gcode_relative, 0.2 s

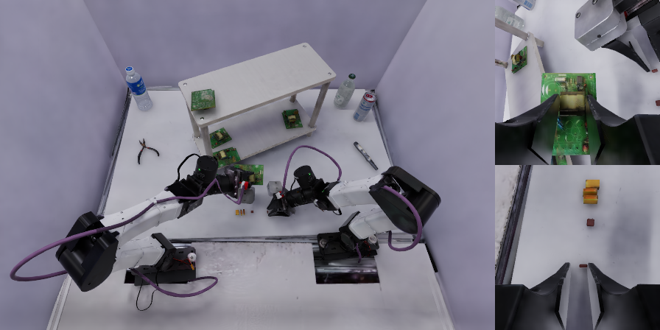R 133 -60 27, -4 87 -49, 100 3 -4, 18. L 194 7 169, 17 -92 -34, -77 9 -64, 27. Camera -204 70 941, 50 -7 -86, -10 -99 1

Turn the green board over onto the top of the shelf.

T1 G91 G1 X0.9 Y-2.9 Z40.1 A2.8 B0.8 C-1.8 S18.3
T2 G91 G1 X-11.8 Y1.6 Z23.2 A-0.8 B-13.7 C-3.6 S11.8
